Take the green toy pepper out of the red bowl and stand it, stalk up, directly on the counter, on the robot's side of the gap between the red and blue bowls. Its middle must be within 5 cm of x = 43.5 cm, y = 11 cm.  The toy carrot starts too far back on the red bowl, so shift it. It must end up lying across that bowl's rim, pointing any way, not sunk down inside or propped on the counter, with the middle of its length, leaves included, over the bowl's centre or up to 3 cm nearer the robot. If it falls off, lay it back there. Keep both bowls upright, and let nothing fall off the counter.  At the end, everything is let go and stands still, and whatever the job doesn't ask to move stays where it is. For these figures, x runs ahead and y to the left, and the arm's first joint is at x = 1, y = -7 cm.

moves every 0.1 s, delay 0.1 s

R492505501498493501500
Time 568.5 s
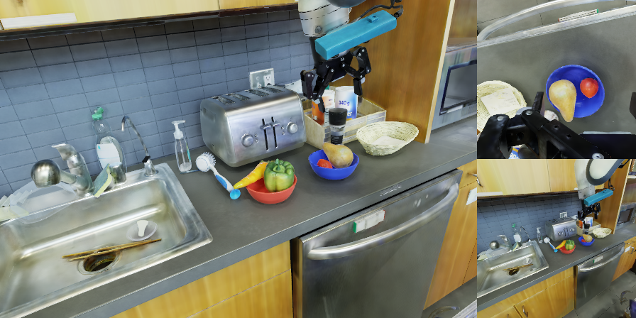C525 R555550412526596515406528482087e623451325

R483511502496486502500
R474516503495479503500
R469520503493475504500
R466521503493473504500
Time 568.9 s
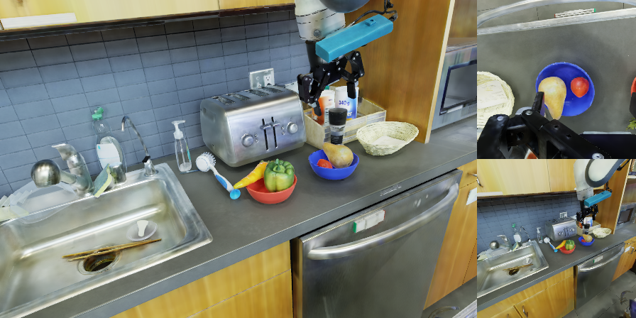C525 R551553412522596516409526469087e622451327

R465521504492473504500
R465519505492473504500
R464518505492473504500
R463518506492473504500
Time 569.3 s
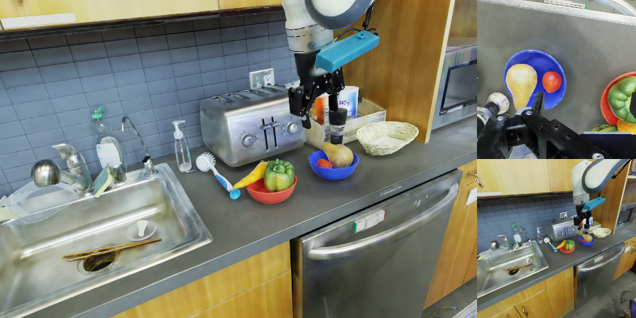C525 R542559412516598514420521444087e619452332

R462518507492473505500
R462518507492473505500
R462518507492473505500
R463519507492473504500
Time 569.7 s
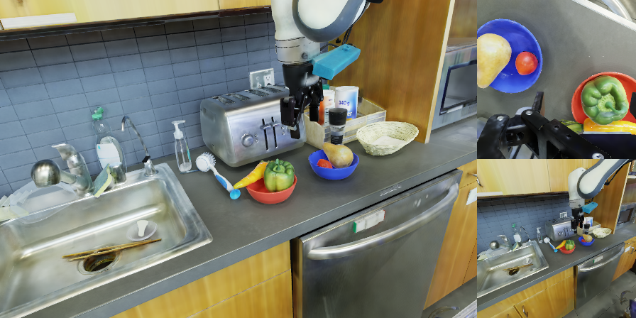C525 R532566413508599510440513421087e614453340

R463519507492473504500
R471513506494480504500
R473513506494482504500
R475512505495483504500
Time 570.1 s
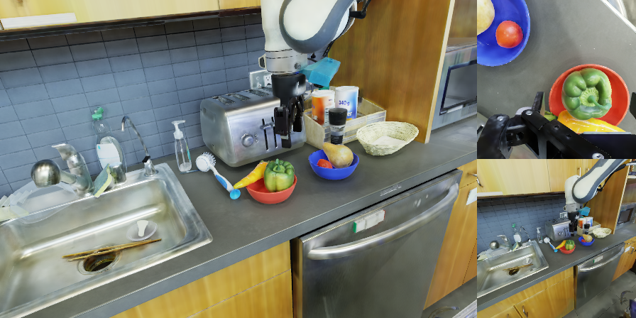C525 R525572414504600505459506409087e610456347

R476511505496484504500
R479508504497488503500
R483508504497491503500
R485507504498493502500
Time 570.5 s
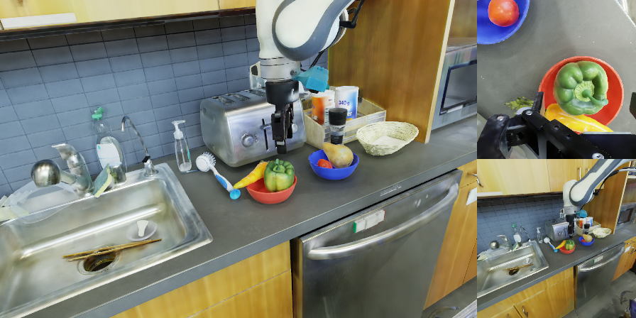C525 R521575415502600502471502404087e608458351

R487507503498495502500
R488507503499495502500
R488507504499496502500
R489507504499496502500
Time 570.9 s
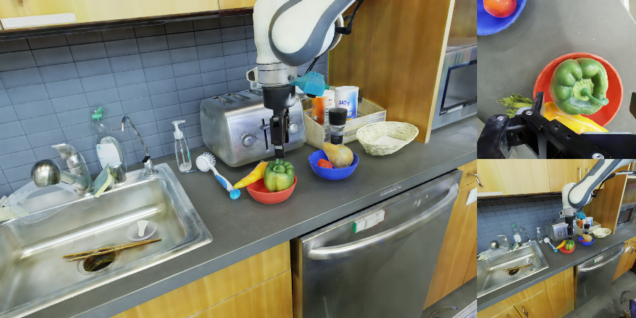C525 R520578415502600500474501403087e607459354

R490505504499496502500
R491503504500497502500
R492500504500498502500
R493498504
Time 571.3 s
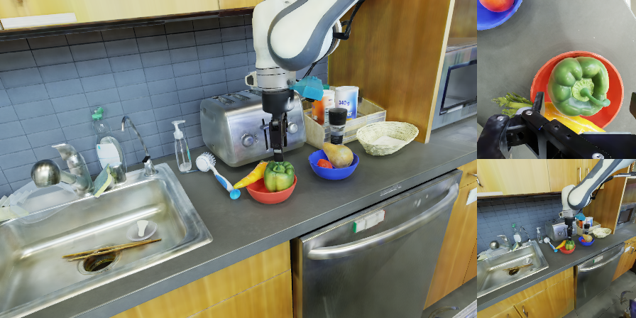C525 R519580415501600499476500403087e606460355

R493497504
R493497504
R494498503
R496500502
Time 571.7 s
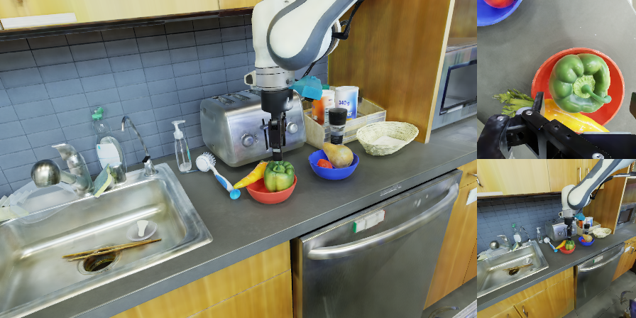C525 R518579416501600500477500403087e606460355

R498501501
hold
hold
hold
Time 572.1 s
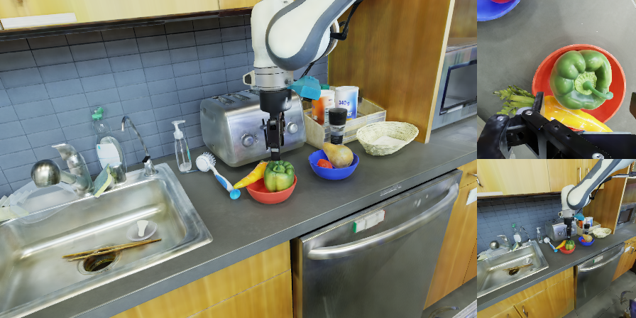C525 R517580416500600500477500403087e605460356

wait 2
R500509499500502500500
R500519499500503500500
R501528499500504500500
R502533498501504499500
R504532499501504499500
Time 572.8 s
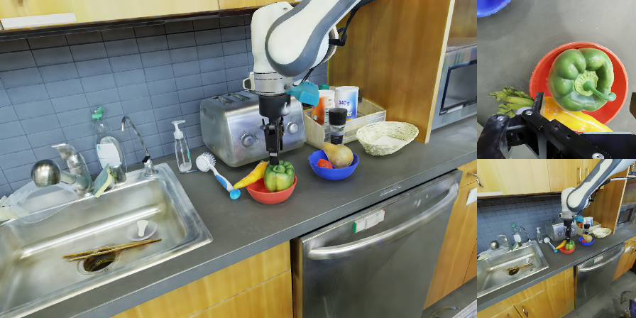C525 R516584416499600498476498403087e604461358

R505527500502503498500
R506521500503503498500
R506515501503502498500
R506512501503502498500
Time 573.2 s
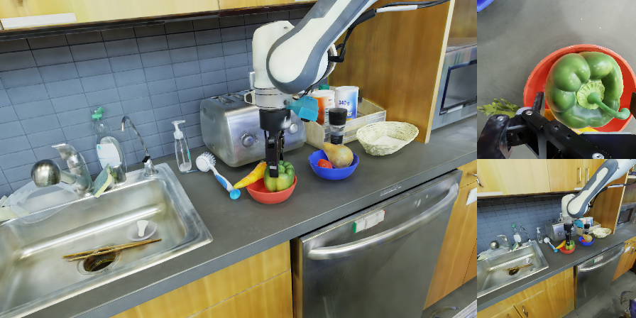C525 R516592415498600497474497403087e602464362

R506511501503501498500
R506511501503501498500
R506512501503501498500
R506510501503501498500
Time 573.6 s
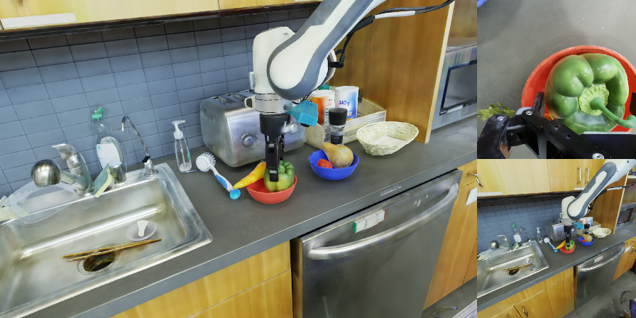C525 R516595415498600497474497403087e601465363

R506508501503502498500
R506505500503502498500
R506503500504501498500
R506502501504501498500
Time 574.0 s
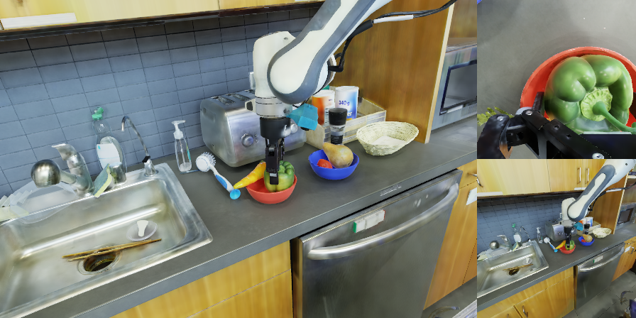C525 R516596415498600497474496404087e601466364

R507502501504501498500
R507501500502501499500
R505500499
R504498500
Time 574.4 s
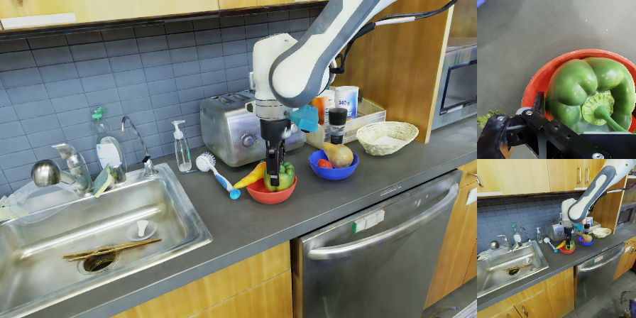C525 R517597415500600499473499404087e600466364

R503497500
R502496500
R502496499
R502497499
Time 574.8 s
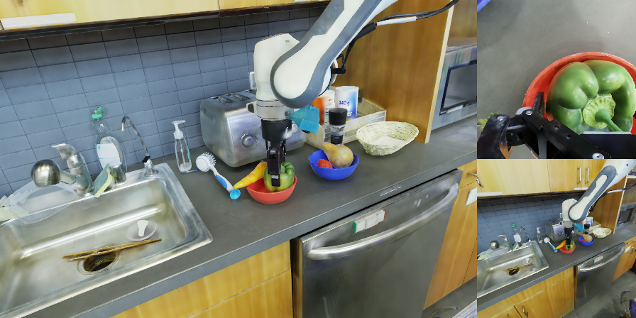C525 R517597416500600499473499404087e601465363

hold
hold
hold
hold
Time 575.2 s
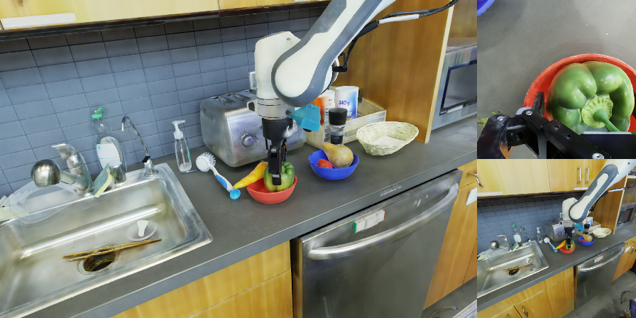C525 R518596415500600500473500404087e601465363

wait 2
R499501500500500500460
R499501500500500500460
R499501500500500500460
R499502500500500500460
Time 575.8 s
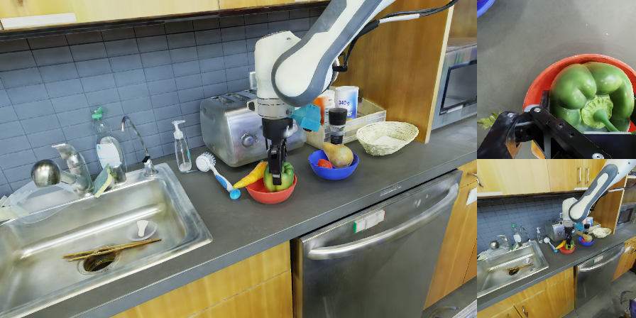C525 R518596415500600500473500404076e601465363

R499502500500500500460
R499502500500500500460
R499502500
R499502500
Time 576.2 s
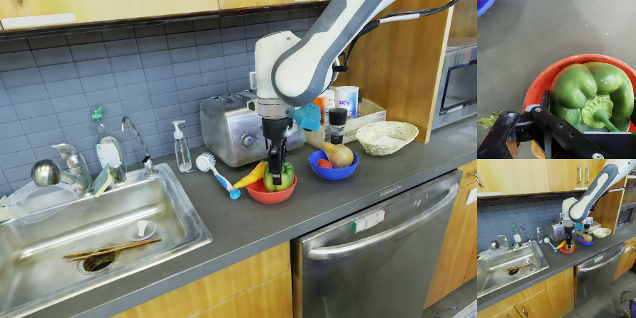C525 R518596415500600500473500404075e601465362

R499502500
R499502500
R499489500
R499476500
R500460500500506500490
R501446499499512499490
R510442495499519499490
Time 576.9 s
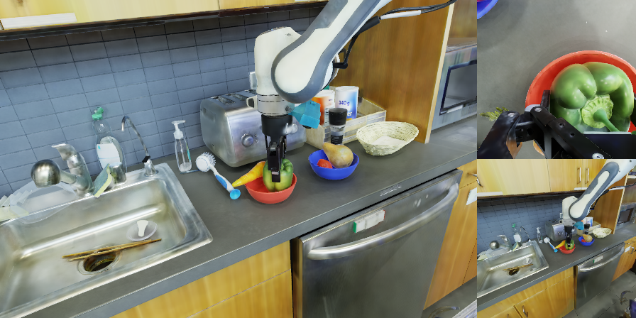C525 R517591416499600501469501405075e603463360

R518444491498524499490
R530459485498526499490
R541474480498527499490
R549486477498528499490
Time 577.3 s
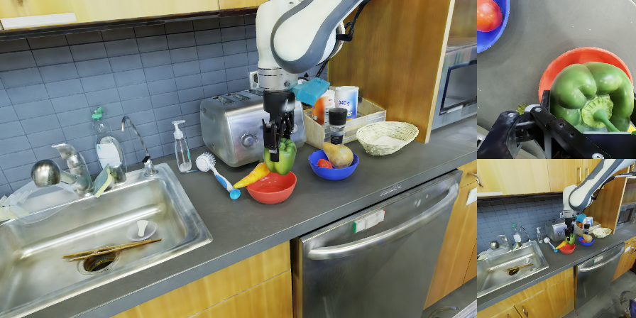C525 R521579415499600502446501416075e608458352

R553491475498528499490
R552493476499529500490
R550494478500529501490
R542504481501529502490
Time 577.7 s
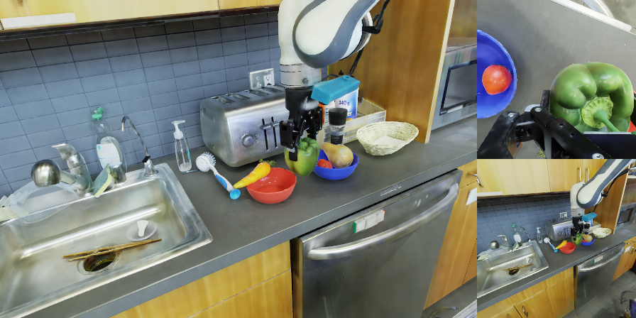C525 R536579409502600499424501435075e613454344

R536514483501528502490
R524524487500524502490
R514527491500519502490
R506525496500515502490
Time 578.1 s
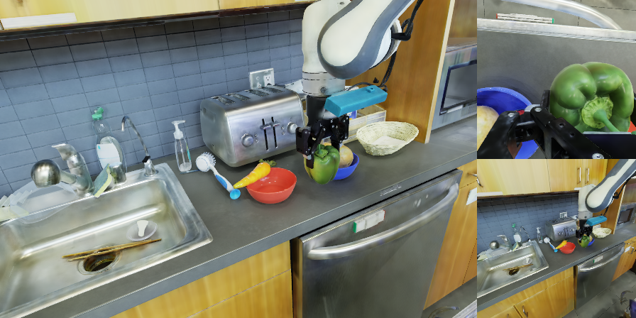C525 R545586405501600501410501456075e616453340

R501520499499511501490
R498518501499507501490
R497515503500503500490
R498513504
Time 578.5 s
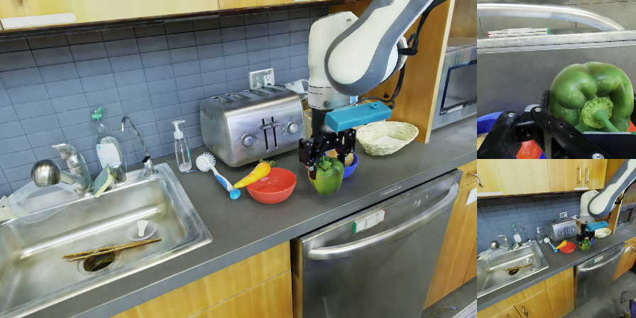C525 R545591404500600500407500464075e615453342

R499512504
R499510504
R499509504
R499509504
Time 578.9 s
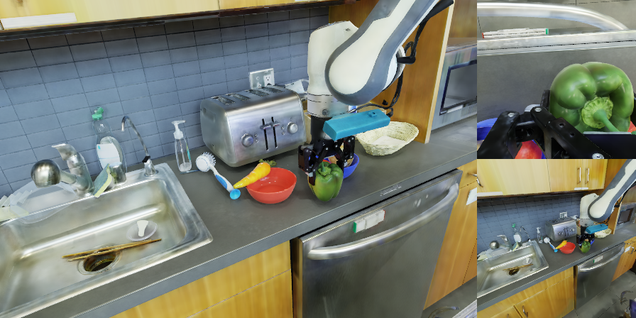C525 R545595404500600500407500464075e613454345

R499508504
R500505504
R500502504
R500502503
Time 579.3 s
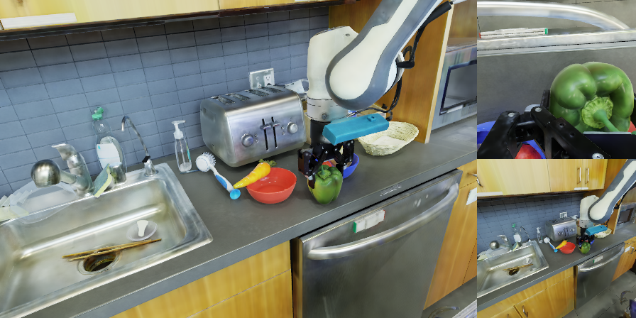C525 R545597404500600500407500464075e613455347

R500502503
R500502503
R500502503
R500502503
R500502502
R500502501
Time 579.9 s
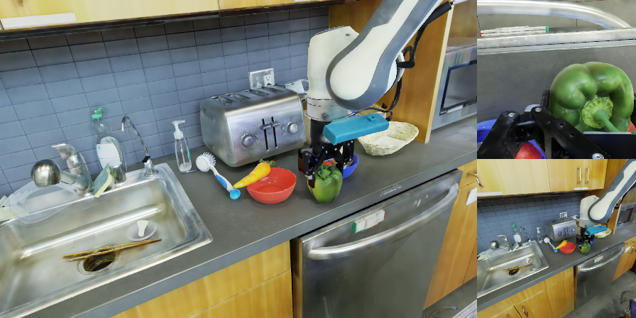C525 R545597405500600501407500464075e613455347

hold
R499502500499500500514
R499502500499500500512
R499501500499500500512
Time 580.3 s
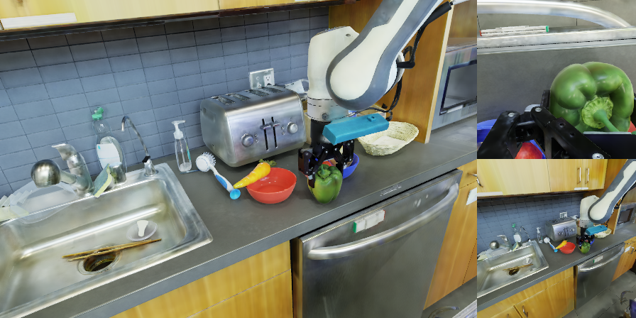C525 R545597405500600501407500464081e613455347

R499500501499500500506
R497497501
R496495501
R497495500
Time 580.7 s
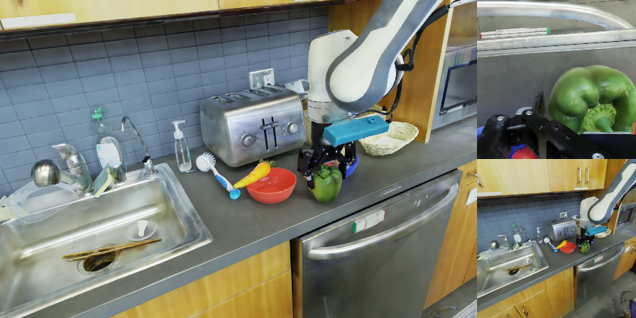C525 R545598405500600500406500465087e612455348

R498496499
R500497498
R501498498
R502498498
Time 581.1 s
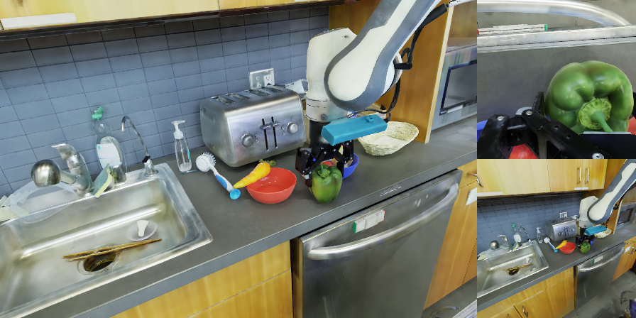C525 R544598405500600500406500465087e612455347

R502487498
R502476498
R502456498
R502439498
R496438501500508500500
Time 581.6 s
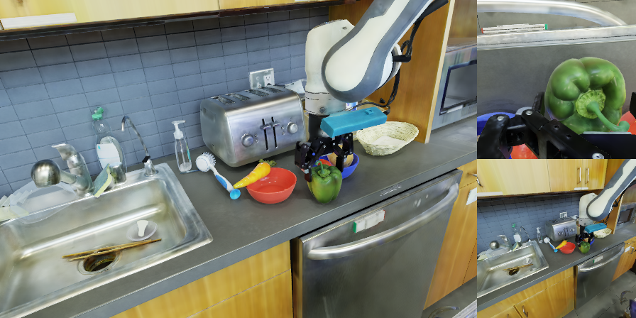C525 R544592406500600500407500464087e614454345

R491443503501516500500
R480463507500522500500
R471481511499526500500
R464497514498527500500
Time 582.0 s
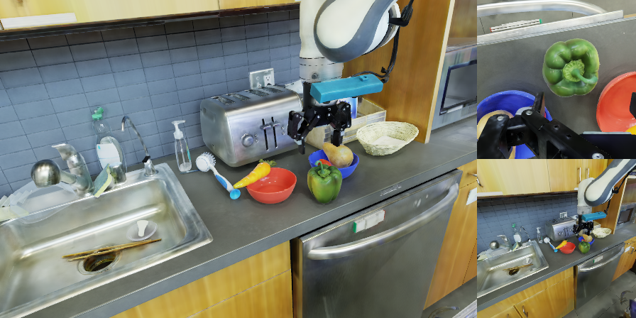C525 R539574408500600502402500480087e617452338

R460506519498528500500
R458512522498528499500
R456515524498528499500
R454515524498527498500
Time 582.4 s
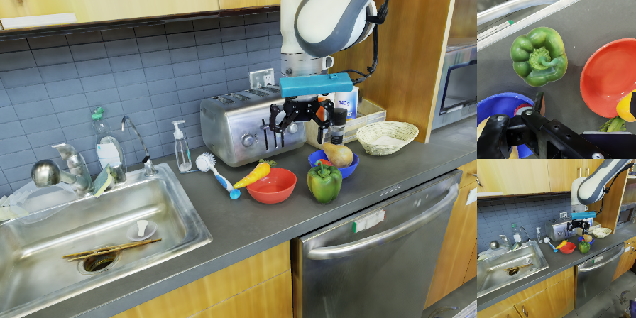C525 R528574413498600502400498508087e612455345

R455514523498527498500
R466511517498520498500
R470510516498518498500
R474509516499517498500
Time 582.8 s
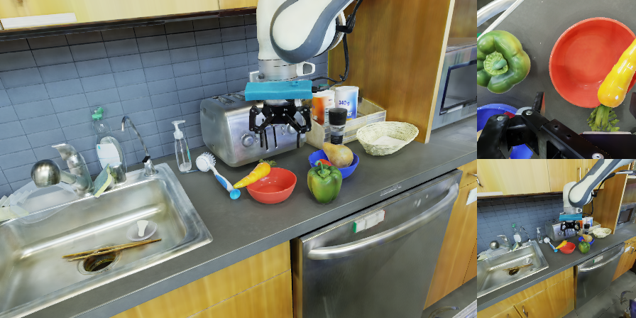C525 R517577418499600500404499529087e606459355

R476508515499516498500
R479508513500513498500
R483508511500511498500
R486508510500510498500
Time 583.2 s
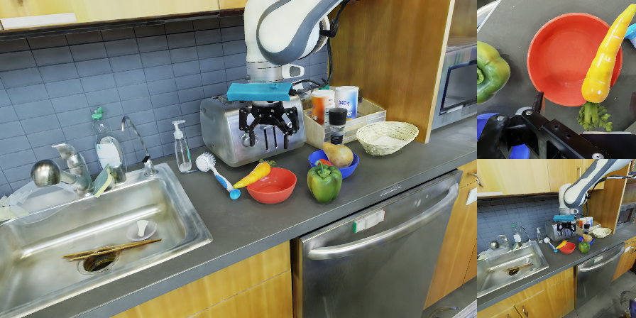C525 R512577421498600500408498540087e603462359

R488507509500509498500
R489507508500508498500
R490507508500508498500
R490507507500508497500
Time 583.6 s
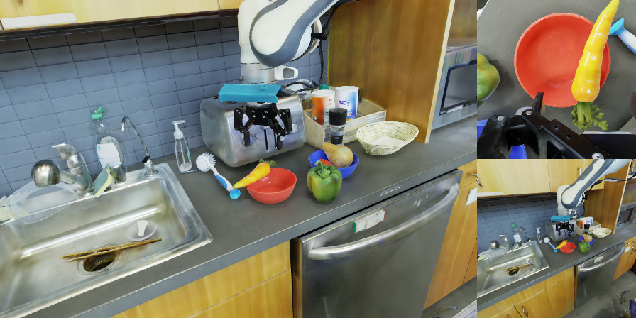C525 R508578423498600500412498547087e601464361

R491507507500507497500
R493506506500505498500
R496506504500504498500
R498506504500503498500
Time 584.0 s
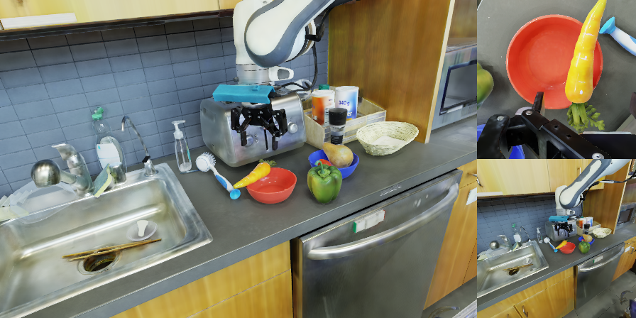C525 R506578424498600499414499551087e599466363

R499506503501502498500
R500505502501502498500
R500505502501502498500
R499505501
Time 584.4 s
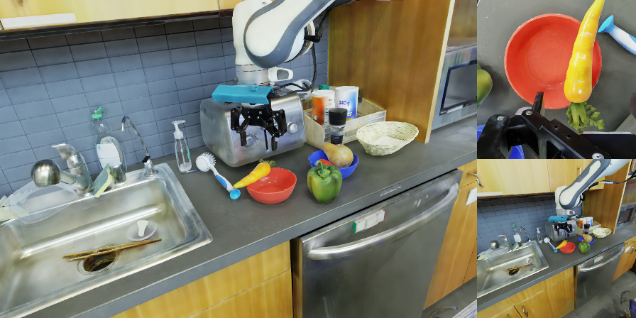C525 R506579424499600500415499552087e599466363

R499503501
R500502501
hold
hold
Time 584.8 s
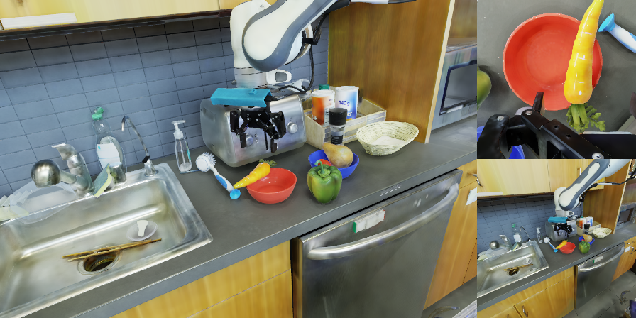C525 R505580424500600500415500553087e598467363

hold
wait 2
R500508499500500500475
R499518499500500500475
R499526499500500500478
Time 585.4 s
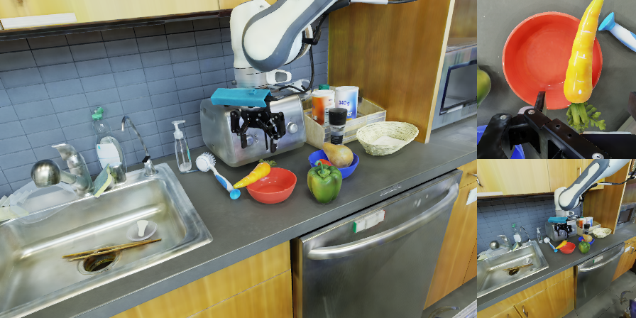C525 R506581424500600500415500553074e597467364

R498530500500500500488
R496529501
R495525502
R495516502
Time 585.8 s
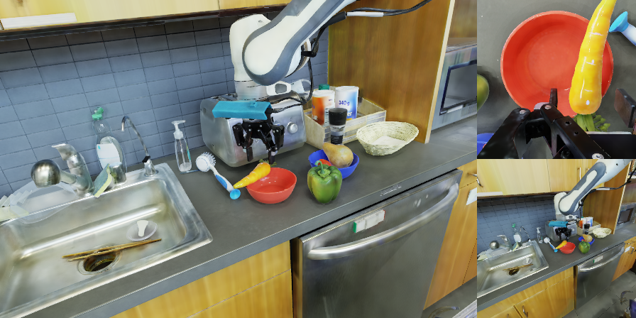C525 R506589424503600499415503553061e595470366

R495512502501500503500
R495509502501500503500
R496510502502500503500
R496511502502500503500
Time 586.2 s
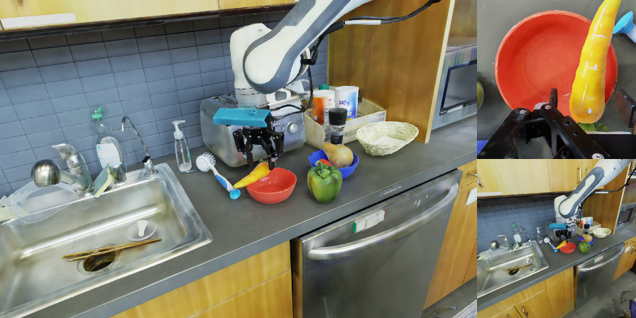C525 R506591424503600499415503553061e594471367

R496512502502500503500
R497513501
R497510501
R497507500
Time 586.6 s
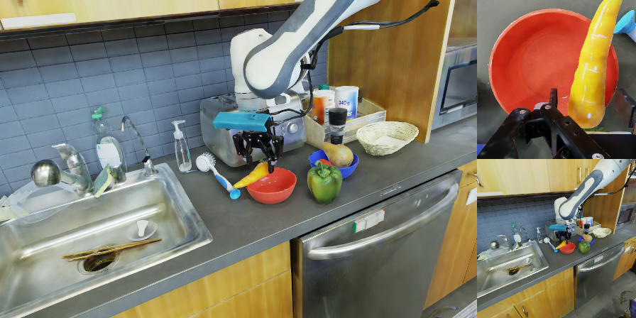C525 R506594424502600499415502553061e594472368

R498504500
R498502500
R498502500
R498502500
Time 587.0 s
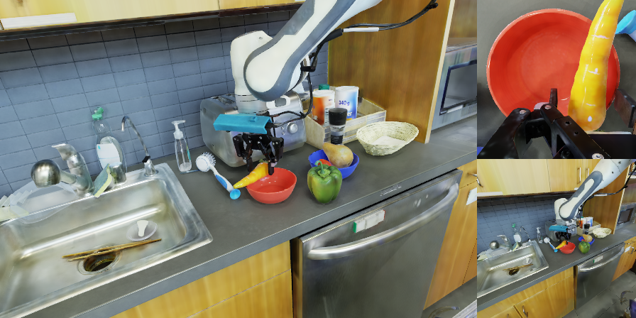C525 R505595424502600499415502553061e593473369

R499502500
R501502499
R502500499
R502499499
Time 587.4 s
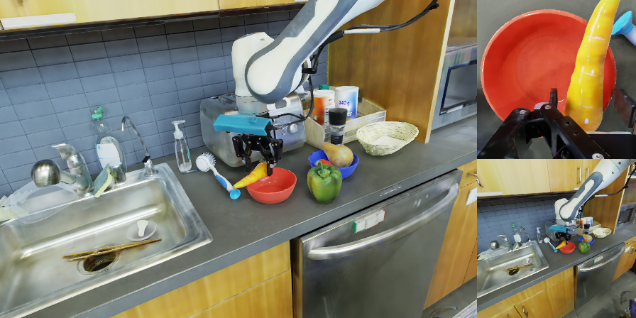C525 R505596425500600500415500553061e593473369

R502498499
R501497500
R501497500
R501497500
R501497500
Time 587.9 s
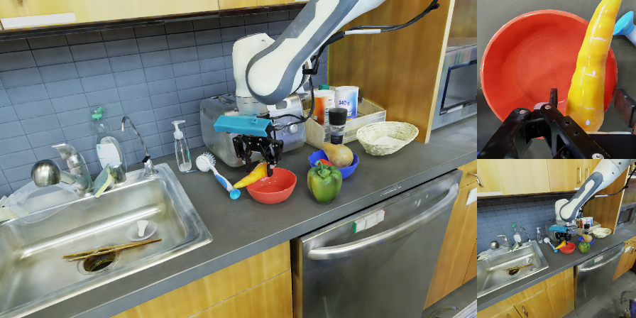C525 R505596425500600500415500553061e593472368

R502498499
R502499499
R502500499
hold
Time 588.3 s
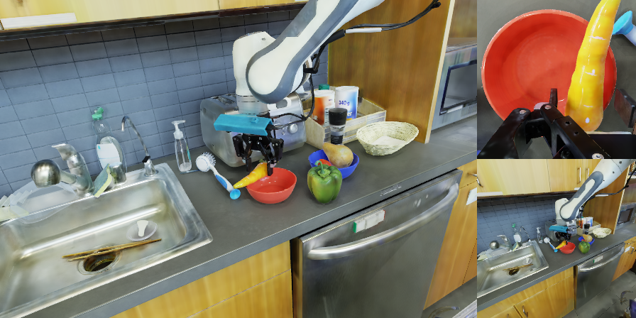C525 R505595424500600501415499553061e594472368

hold
hold
hold
R500500500499500500460
R500500500499500500460
